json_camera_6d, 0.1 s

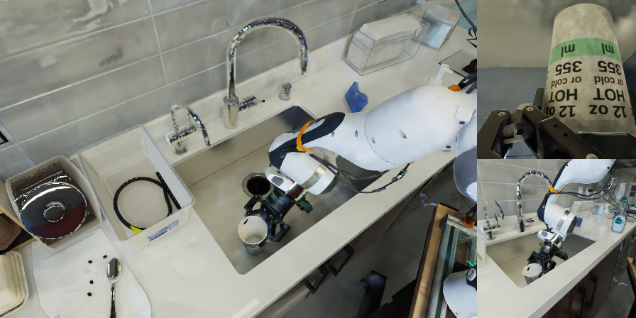R 39 224 899, -59 77 22, 59 60 -53, 80. Camera 931, 0 -62 -78
{"arm": {"position": [0.039, 0.224, 0.899], "rotation": [0.542, 0.188, 0.819, 0.594, 0.604, -0.531], "gripper": 0.080}}

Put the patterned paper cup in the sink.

{"arm": {"position": [0.029, 0.226, 0.909], "rotation": [0.512, 0.180, 0.840, 0.594, 0.632, -0.498], "gripper": 0.080}}
